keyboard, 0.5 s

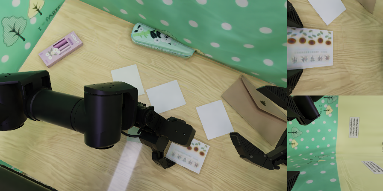R 192 462 101, -81 -17 56, 57 0 82, 108. L 106 746 29, 49 84 -22, -43 1 -90, 88. Camera 765, 0 97 25, 100 0 0

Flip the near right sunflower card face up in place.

L> d1 f9 k1 z14
